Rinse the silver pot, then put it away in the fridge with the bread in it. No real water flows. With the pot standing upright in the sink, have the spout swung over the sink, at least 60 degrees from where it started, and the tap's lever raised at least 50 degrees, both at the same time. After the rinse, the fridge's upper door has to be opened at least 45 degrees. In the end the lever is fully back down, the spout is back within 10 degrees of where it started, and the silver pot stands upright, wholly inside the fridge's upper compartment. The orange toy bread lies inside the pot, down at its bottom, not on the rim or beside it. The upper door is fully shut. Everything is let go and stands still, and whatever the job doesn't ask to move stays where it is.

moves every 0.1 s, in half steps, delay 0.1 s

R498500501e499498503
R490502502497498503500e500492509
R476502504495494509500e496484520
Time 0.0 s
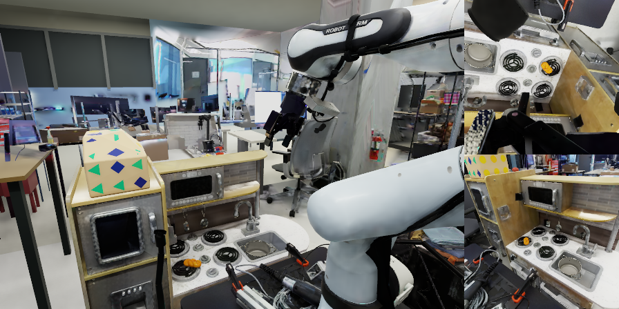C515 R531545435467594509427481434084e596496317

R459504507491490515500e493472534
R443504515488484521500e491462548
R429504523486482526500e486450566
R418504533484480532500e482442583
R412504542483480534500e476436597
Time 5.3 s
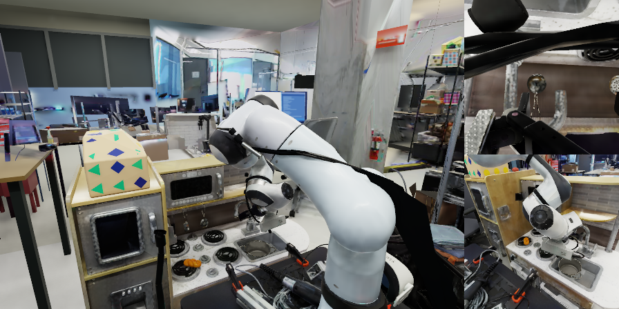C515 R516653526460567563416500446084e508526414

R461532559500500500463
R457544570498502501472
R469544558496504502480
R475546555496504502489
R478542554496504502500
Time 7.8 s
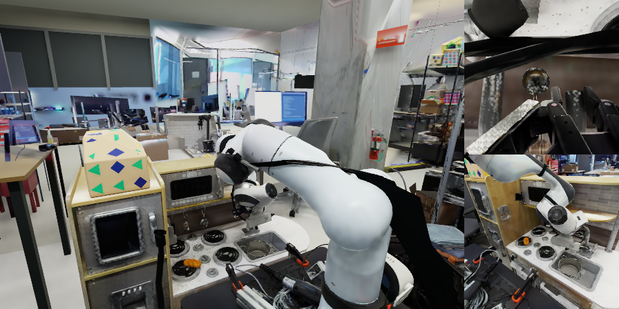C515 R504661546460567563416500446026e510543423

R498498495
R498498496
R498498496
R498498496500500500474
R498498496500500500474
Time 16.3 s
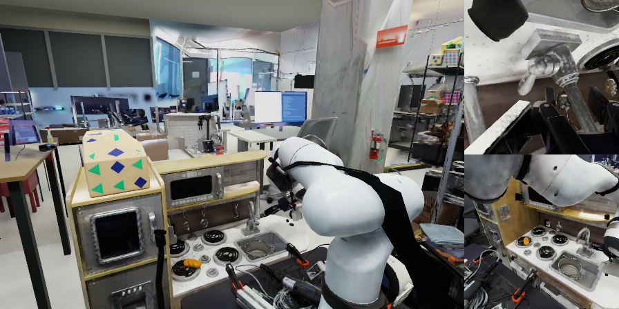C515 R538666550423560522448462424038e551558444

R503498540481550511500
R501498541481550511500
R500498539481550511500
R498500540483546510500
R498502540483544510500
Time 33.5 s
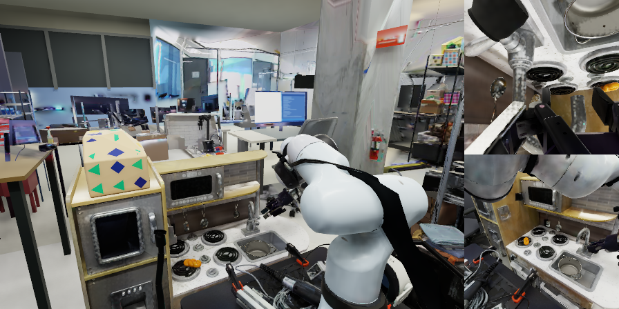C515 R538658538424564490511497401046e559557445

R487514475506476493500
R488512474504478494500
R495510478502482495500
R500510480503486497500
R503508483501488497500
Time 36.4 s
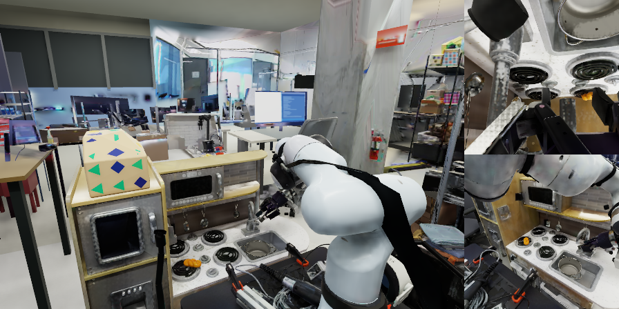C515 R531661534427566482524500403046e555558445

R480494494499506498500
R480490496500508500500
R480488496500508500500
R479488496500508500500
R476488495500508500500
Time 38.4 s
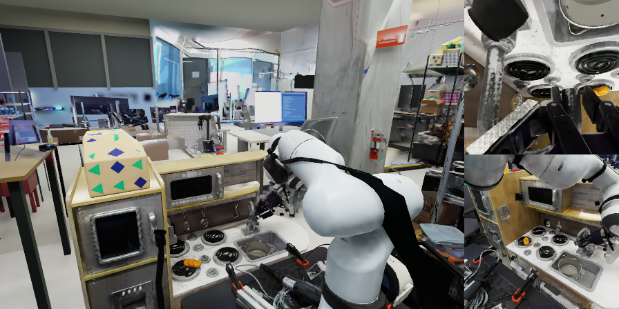C515 R525660532427567484521499402026e549553444

R502502504502498499474
R501502502500498500476
R503502501500498500481
R503502501500498500481
R503502501500498500481
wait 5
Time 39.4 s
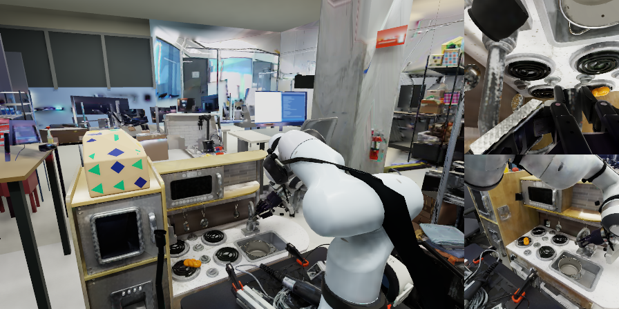C515 R525660532427567484521500402020e549553444

hold
hold
hold
hold
hold
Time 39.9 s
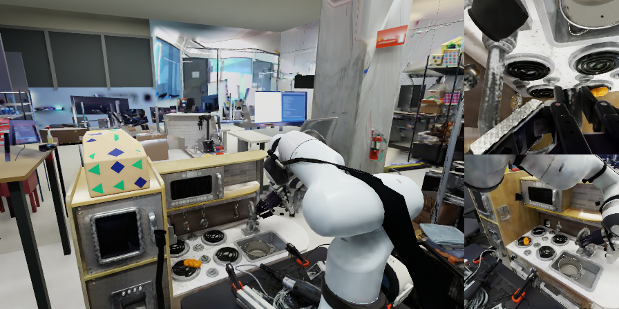C515 R525660532427567483522500403020e549553444

R496502502500506500490
R494502501500510500490
R485502500500524500490
R476502500500536500490
R466502502501550497490
R459504506500560496490
R456504509502568495490
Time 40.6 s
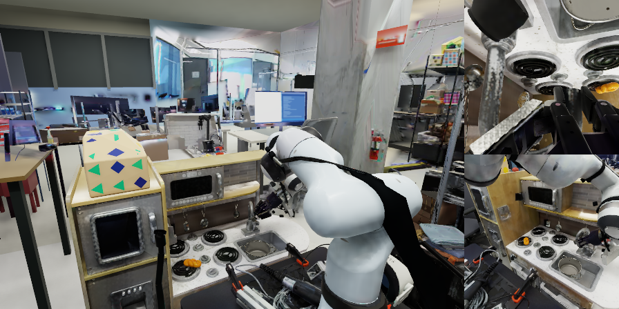C515 R522660532424565493509499400020e545548442

R453504512501572493490
R455504516501572493490
R459502521501572493490
R464502523501570493490
R473502523501570493490
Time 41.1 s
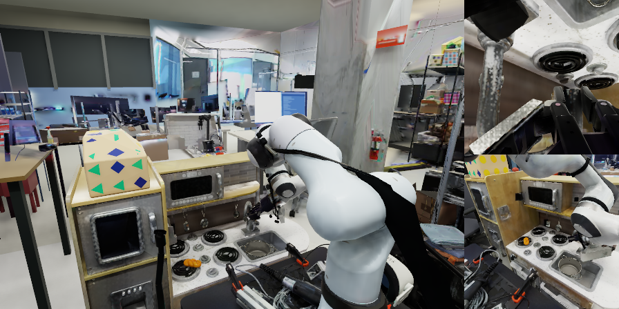C515 R512660535427564521471499404020e534538437

R479502522499568492490
R486502522497566493490
R490502522497564493490
R492500521496564495490
R496500520496560495490
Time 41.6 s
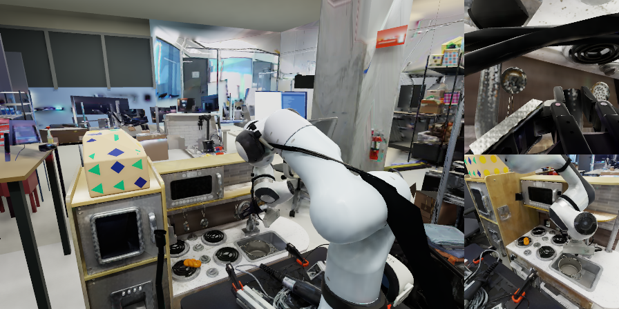C515 R506660540441565548436500423020e526534432

R500500515497552497490
R503500512495544498490
R508500503495530498490
R508500503495530498490
R508500503496530500490
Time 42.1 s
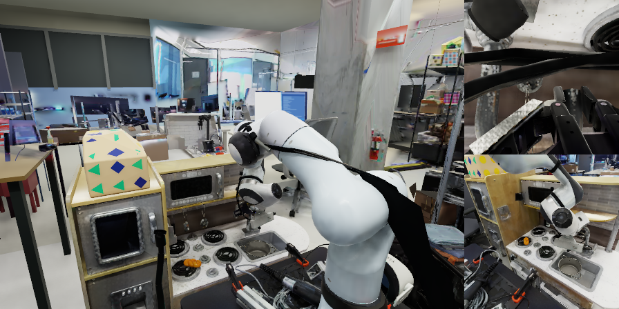C515 R504661544455566560420501439020e521535430

R507500506496534500490
R508500503496532500490
R508500503494528501490
R510500498494520501490
R510500493494516501490e484500490
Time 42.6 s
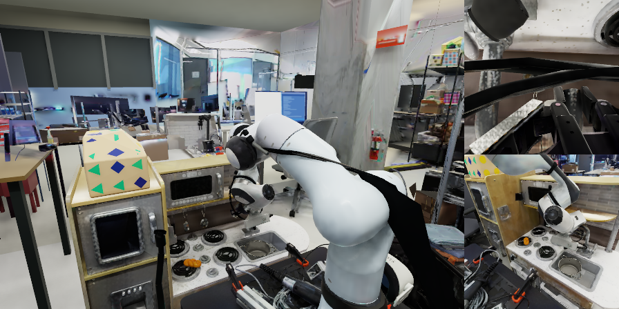C515 R503661547464566566413501451020e519537429

R511500491496512500490e487498491
R511500491496510500490
R512500488496508500490
R512500488496508500490
R512500488496508500490
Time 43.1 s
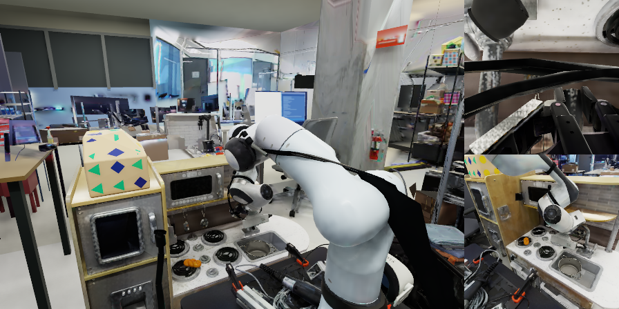C515 R503661547465566567412500453020e519538429

R512500488496506500490
R512500488497506499490
R512500488497504499490
R512500488
R512500488
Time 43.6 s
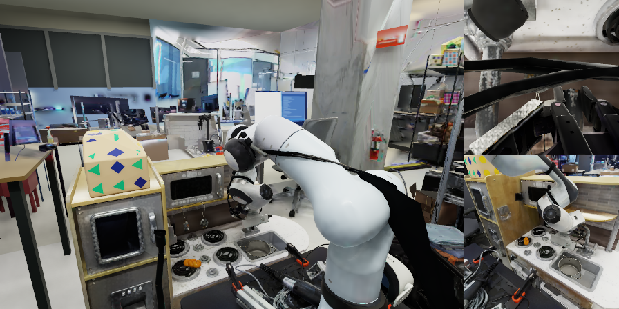C515 R503661547465566567411499454020e518538429

R512500488
R507498497
R502498505500500500490
R502498505502500499514
R502498505502498499508
R502498505502498499516
R498500501500498500509
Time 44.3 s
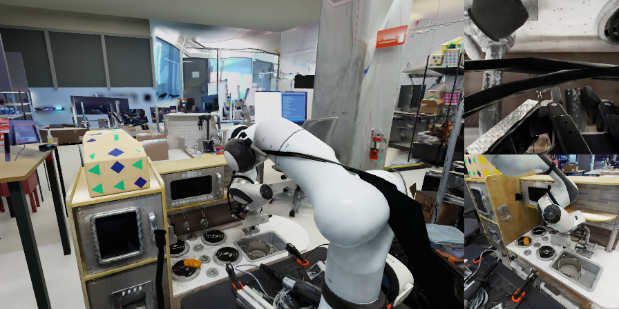C515 R504660548466566567411499455028e518538429

R496500500500498500516
R494502501500496500512
R498502481500496500509
R506500464
R519490439
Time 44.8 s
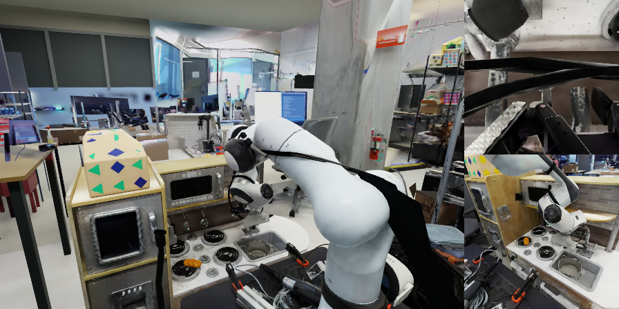C515 R505660548466566567410500456044e518538428

R527476420
R524456403503492501540
R520440394503490503540
R512434391502488504539
R495430388502482504530
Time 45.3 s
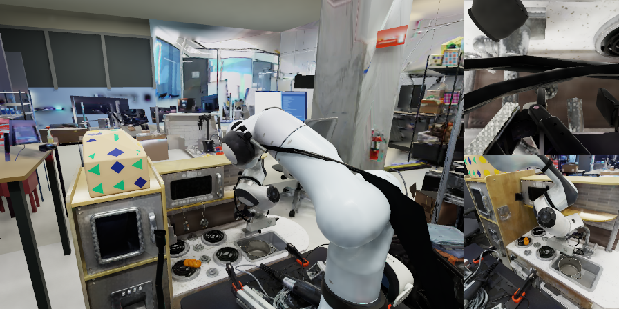C515 R511659536466567566411500455063e517529424

R480428388501478506522
R469426387501472506514
R462428386500468504506
R459428385500466504500
R457428386498466505500
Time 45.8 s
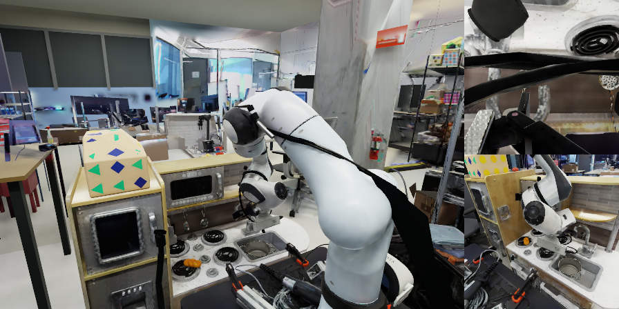C515 R508650521458567562416499445085e519514417

R463440409500472504500
R464440411501472506500
R462440407501470506500
R458438398501466506500
R467446416502472505500
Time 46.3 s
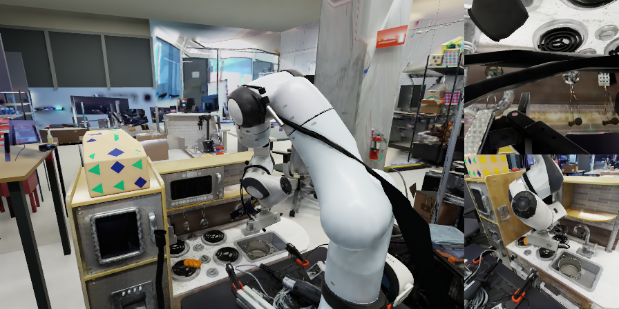C515 R504643509450567555424496436085e523504412

R463444414502474505500
R459444409501472506500
R455440400501470508500
R463448418501476508500
R462448416501476508500e537448450
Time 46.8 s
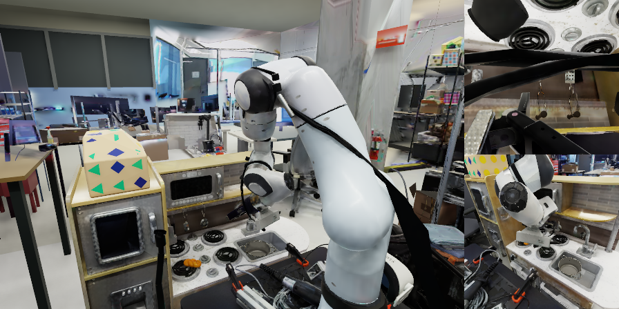C515 R498636495443567547432493427085e527495405

R460448411501474508500e539448450
R453446401501472508500
R461454419501476508500
R460452417502478510500
R460450413502478510500
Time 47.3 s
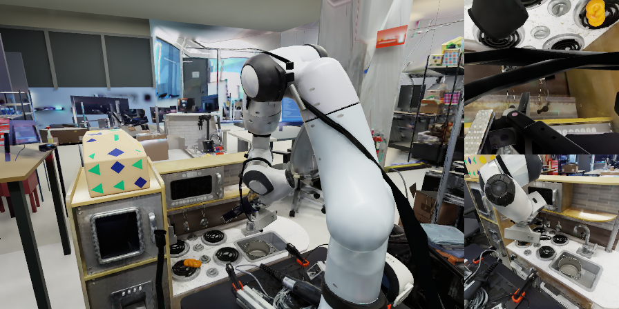C515 R492632484437566541439491421085e531490399

R454448402502476510500
R461454419504478509500
R458454416504478509500
R456456412502478510500
R451454401502476510500
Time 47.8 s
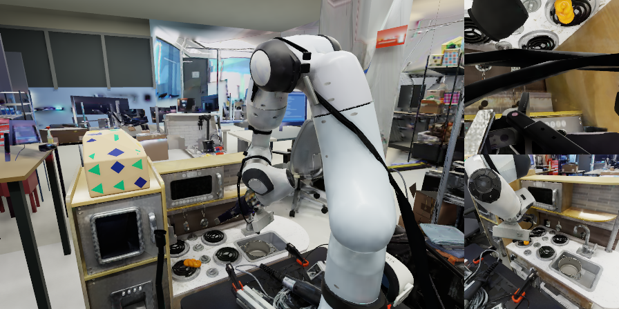C515 R486627471432564535446488417085e535485393

R459460420502480510500
R458458416502480510500
R456458412502480510500
R450456404503478512500
R460462421504482509500
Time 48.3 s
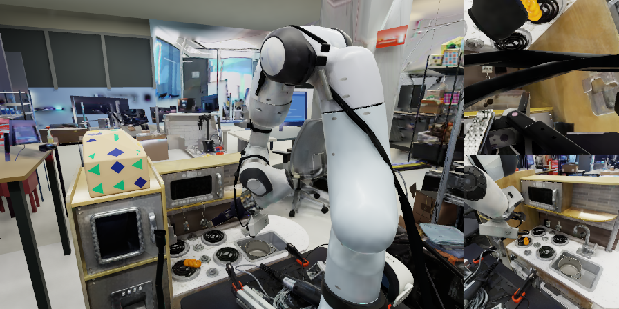C515 R479624460427562529452484413085e539482389

R459460420504482509500
R458460418503484512500
R452458408503482512500
R460462426505486511500
R459460424505486511500
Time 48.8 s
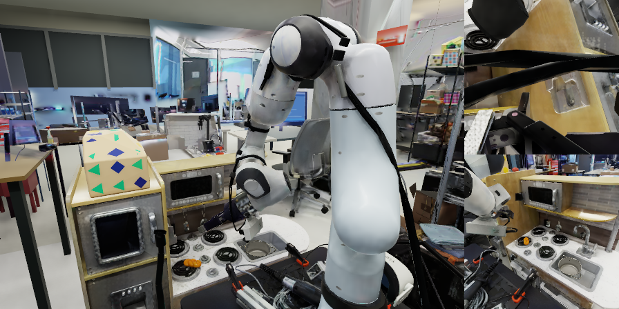C515 R471620445422560520461480410085e543479384

R457460420503486512500
R452458412503486512500
R462464430505488511500
R452466434505488511500
R443468438505488511500
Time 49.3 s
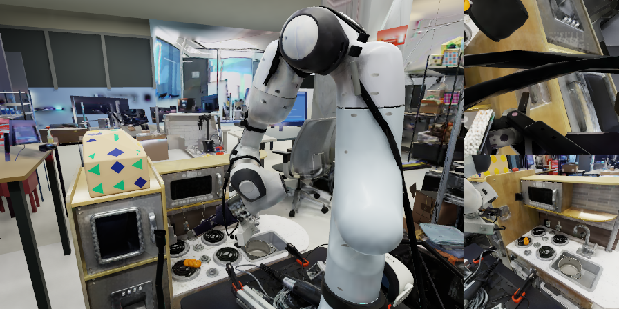C515 R464617434419557516467478408085e545478381

R448470449504490509500
R434476460506490508500
R419480477506492508500
R408488491507494506500
R407498498506494504500
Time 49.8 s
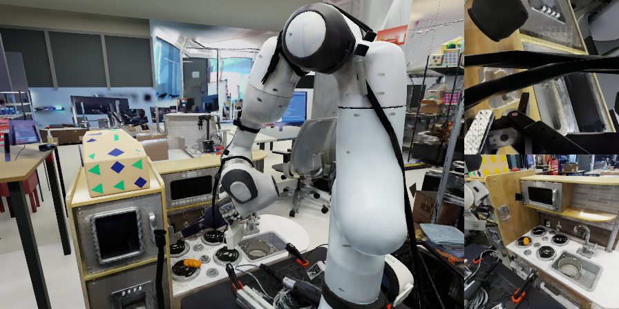C515 R453613427416553512471476407085e543478379

R423508500504496500500
R433512502
R442512502
R448508502
R456506500
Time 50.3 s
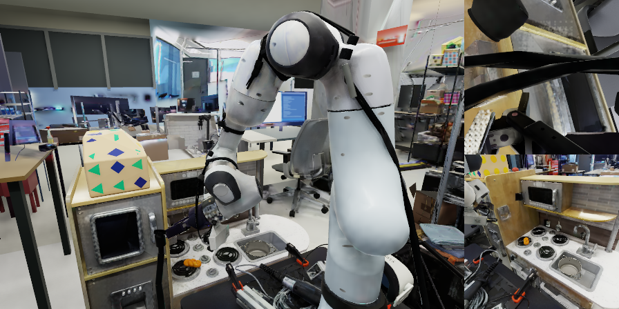C515 R442614428416553512472477407085e536480379

R462504498
R465502496
R467502495
R469502494
R469502494
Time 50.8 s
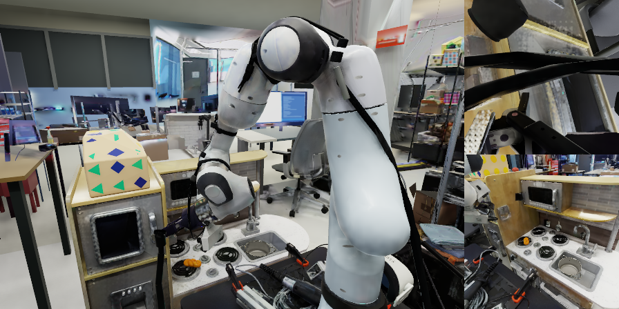C515 R437615429416553512472477407085e532482380

R471502493
R477500493
R481498491e489504490
R485498491e491502489
R488496492
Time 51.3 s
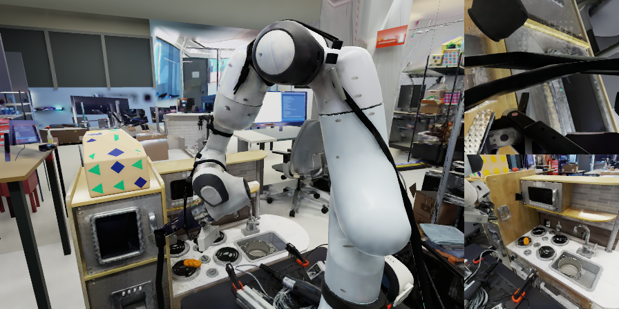C515 R435616428416553512472477407085e530483379

R490496493
R492496497
R493496499
R496496500
hold
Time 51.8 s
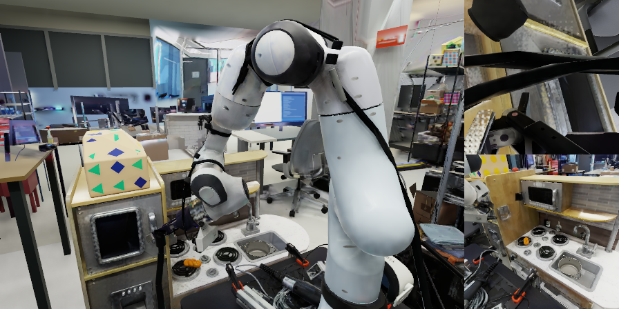C515 R434616428416553512472477407085e529483379

hold
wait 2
R490502493502498499500
R482506489
R473506484
R470508483
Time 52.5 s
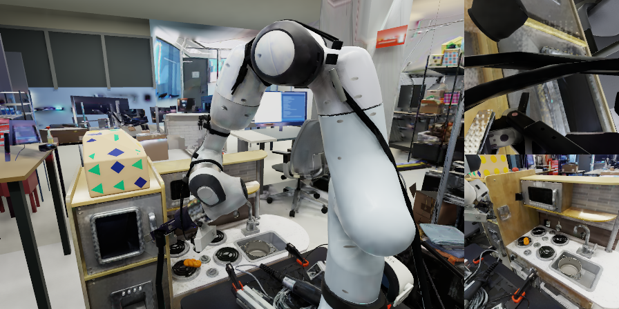C515 R432615427416553512473477407085e529483378

R471508485
R471508485
R477506482
R476504476503494501500
R481504467503492501500
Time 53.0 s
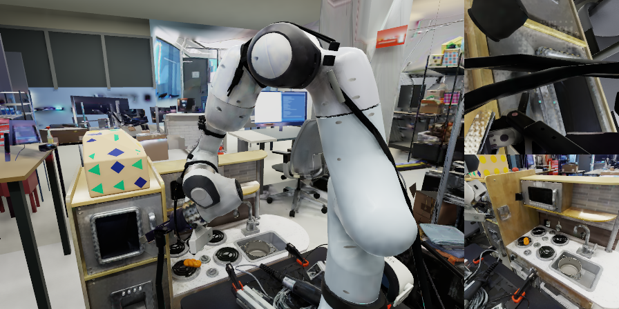C515 R430616426417554513471478407085e527484377

R486504458503490501500
R490504448503490501500
R493504435502488499500
R498502422500486500500
R502500411500484500500
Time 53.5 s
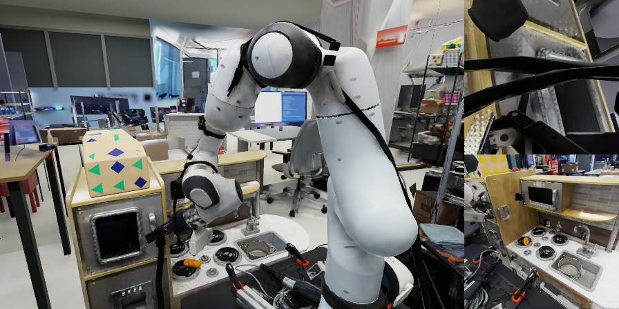C515 R431617424417555514471479407085e527484377

R503498409501484502500
R500496412499484503500
R497494420499486503500
R493494435500486504500
R492492442502488504500
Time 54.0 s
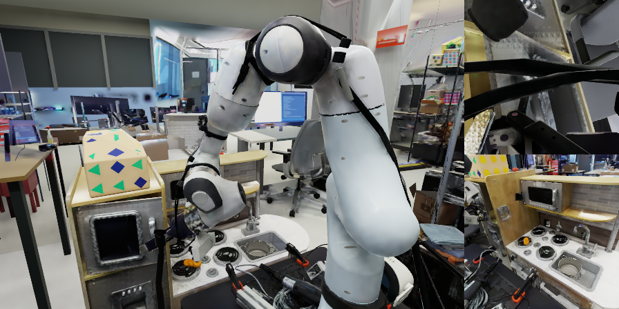C515 R433618417418556511473479406085e529483375

R489492446502488504500e505494482
R489492446502488504500e505494482
R489492446502488504500
R490490448501490506500
R488490455501490506500
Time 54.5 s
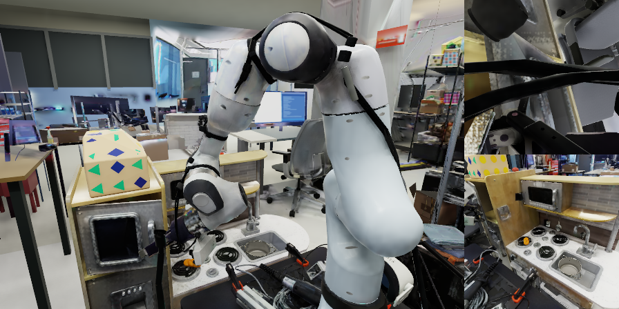C515 R434618412418557509475479405085e530482373

R486490465501492506500
R487490471501492506500
R487488475502492505500
R485488476502492505500
R485488476502492505500
R485488476502492505500
R485488476502492505500
R485488476502492505500
R499490478502490505500
R512490479502490505500
R529490482501488506500
R546492486501486506500
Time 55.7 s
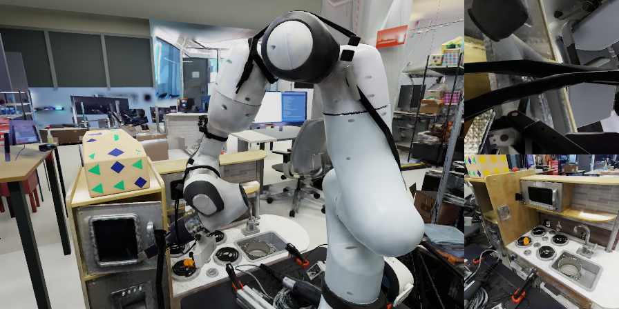C515 R435619409418557507477479405085e531481373

R566490495501482506500
R578486502499478507500
R570484519497478508500
R558482531494478507500
R535482543494478505500
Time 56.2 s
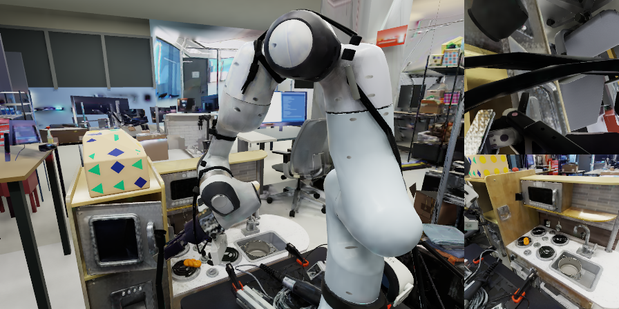C515 R444620412418558500486480403085e533481375

R516486550493478503500
R490490535493478503500
R468498521493480503500
R454508495492480501500
R446516478493480499500
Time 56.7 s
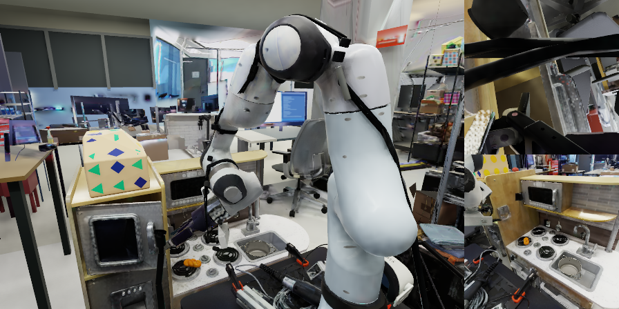C515 R444618421418556490497478403085e533481379

R457518463493482499500
R467516451493484499500
R482512440493484499500
R493508435493484499500
R501506425491482500500
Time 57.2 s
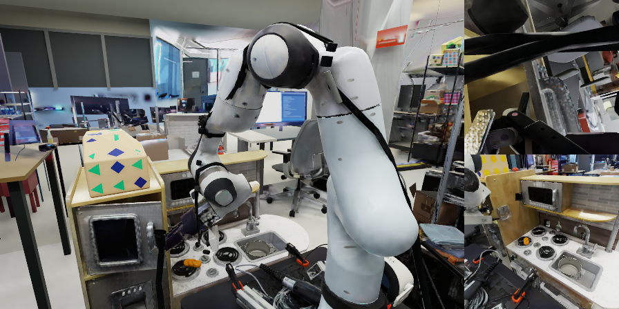C515 R438620416419557484502476403085e528484378

R510506414488480499500
R513508398486474498500
R514508386485472496500
R513504407486476498500
R506502403486478498500
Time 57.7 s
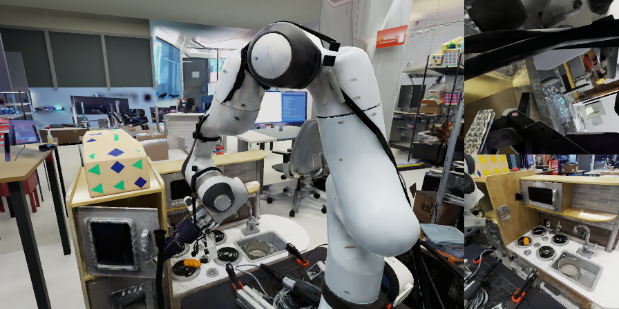C515 R438622403423558474512472405085e527484376

R503502400485478500500
R504500412487482499500
R499502415485484500500
R496502423485486500500
R494504428485488500500
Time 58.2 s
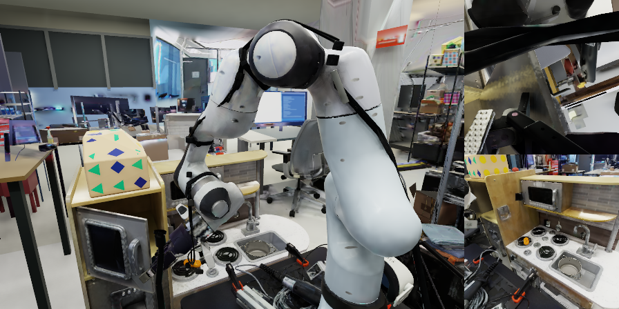C515 R436623388426556463520466408085e526484374

R495504441487490499500
R494504448488492499500
R491502456489494500500
R491500460489496500500
R491500465490496502500
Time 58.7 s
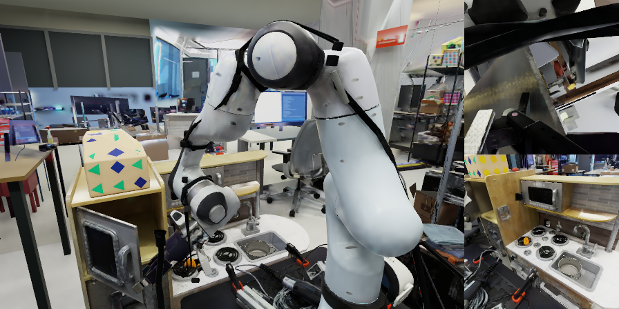C515 R435624382427555459523463410085e524485373

R490500467492496501500
R490500467492498501500
R488500468492498501500
R491500471492498501500
R494498476492498501500
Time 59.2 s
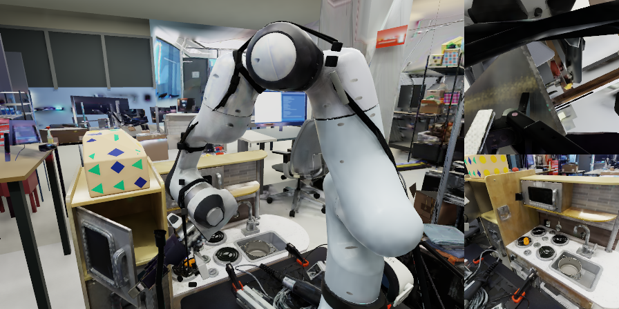C515 R433624378428554457523461411085e523485372

R496498482492498501500
R497498484495498502500
R498498486495498502500
R498496486495498502500
R497496488
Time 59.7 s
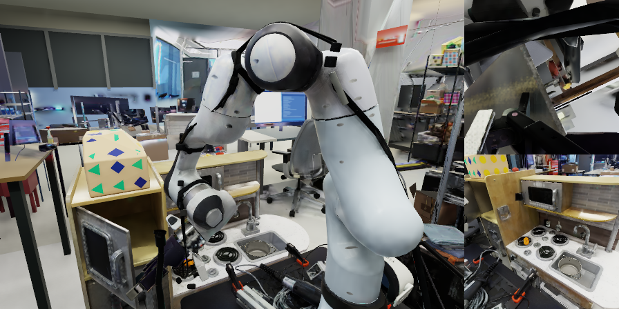C515 R433625377428554456524460412085e523486372

R499498492
hold
hold
R500498504
R502498504
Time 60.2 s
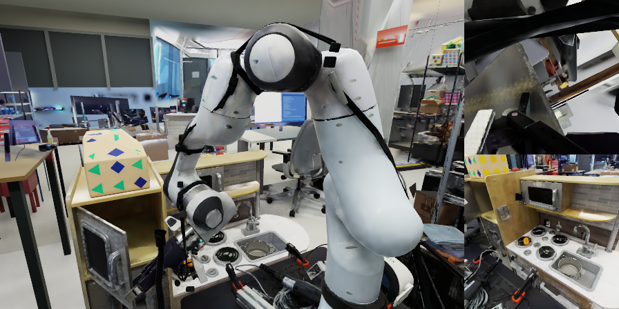C515 R432624375428552455525458413085e522486372

R502500504
hold
hold
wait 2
R518500525503504492484
R534502551506510484484
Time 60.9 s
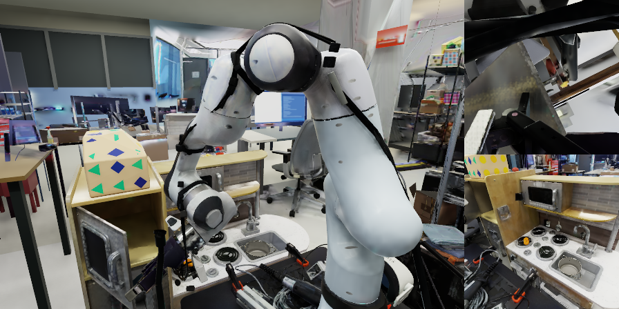C515 R432624376428552455524458412083e523486373

R551502574507514477486
R545494561507510481495
R550486563507510481500
R557486564508512479500
R566488573508514474500
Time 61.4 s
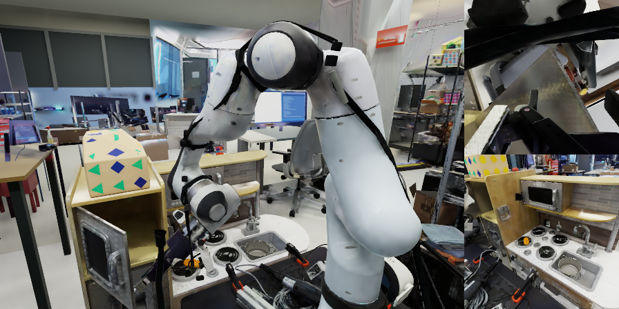C515 R439627389431562464511460409068e526484374

R555486554506510480500
R555484559506510480500
R559488563508512479500
R566490573508514474500
R554488557507510481500
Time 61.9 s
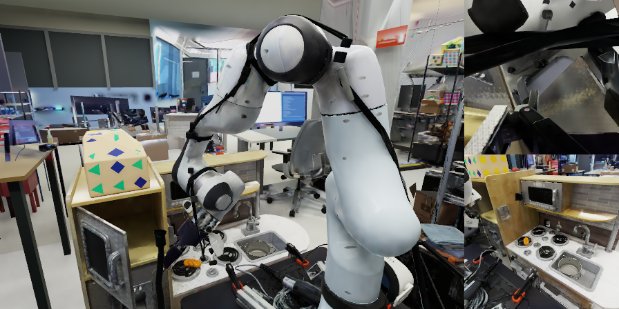C515 R447627401438573472498463407068e530482375

R553486559507512481500
R557488564508512479500
R564488574508514474500
R550486557507510481500
R551486560509512481500
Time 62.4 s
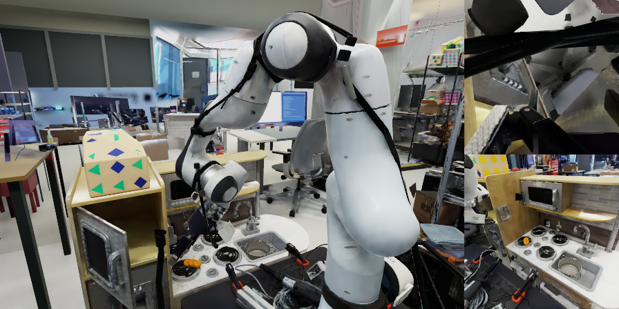C515 R456627413446581480486467407068e533481376

R556488565510514478500
R562490575511516475500
R548488557507512481500
R550488561507512481500
R553488568509514481500
